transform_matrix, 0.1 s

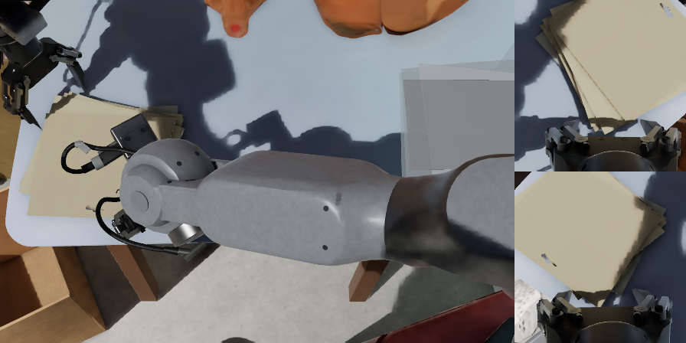R 409 207 12, 19 26 -95, 80 -59 0, 88. L 513 415 10, -8 -21 -98, -94 34 0, 88. Camera 119 -50 934, 39 14 -91, 34 -94 0
right matrix: 0.561 0.805 0.193 0.409 0.761 -0.593 0.261 0.207 0.325 0.000 -0.946 0.012; gripper: 0.088
left matrix: -0.329 -0.941 -0.077 0.513 -0.918 0.338 -0.208 0.415 0.222 0.003 -0.975 0.010; gripper: 0.088

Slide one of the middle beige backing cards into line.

right matrix: 0.543 0.816 0.196 0.421 0.767 -0.578 0.278 0.213 0.341 0.000 -0.940 0.013
left matrix: -0.335 -0.939 -0.075 0.509 -0.915 0.344 -0.211 0.411 0.224 -0.002 -0.974 0.013
